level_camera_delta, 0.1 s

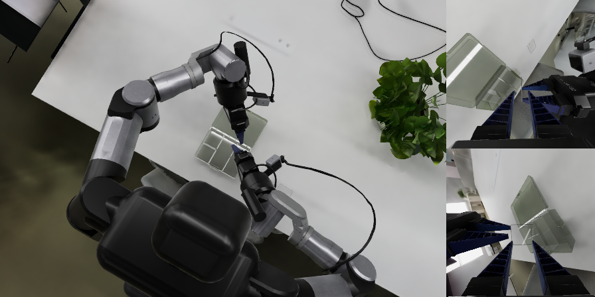R 26 1357 217, -25 65 72, 21 76 -61, 44. L 41 1338 256, 21 77 -60, 25 -64 -73, 32. Camera 1491, -1 99 17, 100 1 0

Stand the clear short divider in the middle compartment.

R500500500500500500496 L501508492500501501501
